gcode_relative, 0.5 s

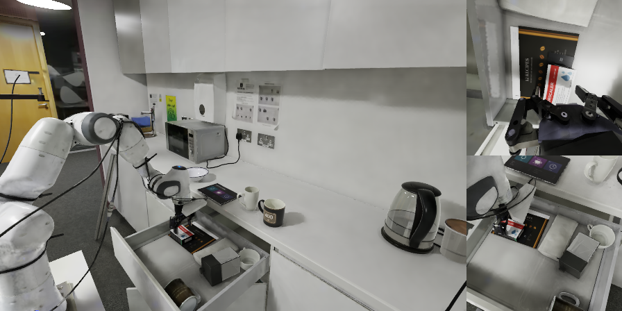R 577 122 -144, 0 -1 -100, -98 -21 0, 88. Camera 83 -775 578, 65 70 -30, 74 -67 2

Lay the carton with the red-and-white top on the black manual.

G91 G1 X-2.0 Y0.2 Z-5.2 A-0.1 B0.0 C-3.3 S87.1
